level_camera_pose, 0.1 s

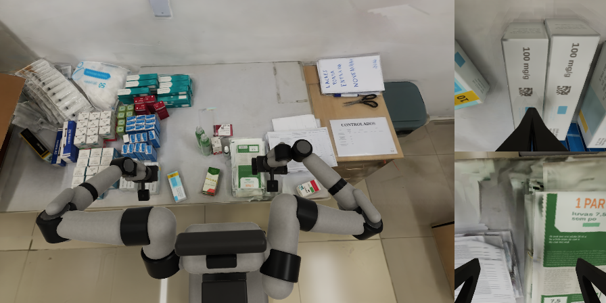R 155 1015 358, -1 100 1, -100 -1 -1, 89. L -345 1089 361, -1 99 17, -100 0 -3, 0. Camera 1161, -1 91 40, 100 1 0
R539754340499600501400499499089 L414772340499599517400500497000

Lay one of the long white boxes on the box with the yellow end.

L414774340499598518400500496002
